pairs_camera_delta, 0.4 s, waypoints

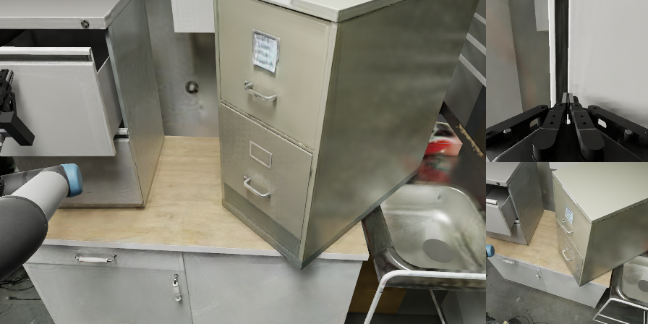R -538 -193 870, -1 -88 48, 0 48 88, 1. Camera 976, 0 -79 -61

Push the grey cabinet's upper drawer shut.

position x=+0 y=-7 z=+15 rotation rx=-0.1 ry=+0.0 rz=+0.0 grip=-1
